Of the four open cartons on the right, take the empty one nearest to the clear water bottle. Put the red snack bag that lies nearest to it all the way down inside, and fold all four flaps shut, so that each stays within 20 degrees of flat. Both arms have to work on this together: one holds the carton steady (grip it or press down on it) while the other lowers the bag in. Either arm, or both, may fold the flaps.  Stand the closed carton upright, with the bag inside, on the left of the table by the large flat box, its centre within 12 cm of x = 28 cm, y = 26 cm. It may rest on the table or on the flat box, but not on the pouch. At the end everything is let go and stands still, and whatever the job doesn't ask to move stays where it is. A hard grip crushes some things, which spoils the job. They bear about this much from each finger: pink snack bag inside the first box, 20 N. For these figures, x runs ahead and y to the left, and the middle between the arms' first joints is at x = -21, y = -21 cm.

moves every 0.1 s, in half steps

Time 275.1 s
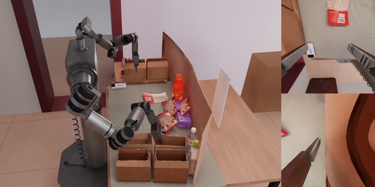C534 R535802554533594496492499400016e480735498 L486765733502600498515498401078e440721765

R500500500500500500474
hold
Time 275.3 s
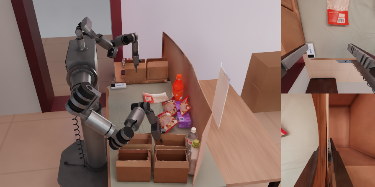C534 R535802554533594496492499400004e480735498 L486765733502600498515498401078e440721765

hold
hold
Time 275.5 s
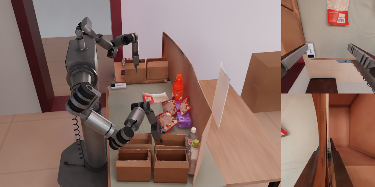C534 R535802554533594496492499400004e481735499 L486765733502600498515498401078e440721765

hold
R501484520
R504468539
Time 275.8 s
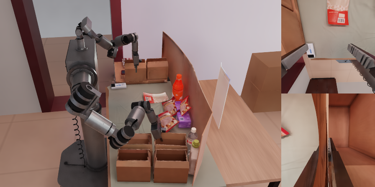C534 R536800556533594496492499400004e482734501 L486765733502600498515498401078e440721765

R508452568
R511442589
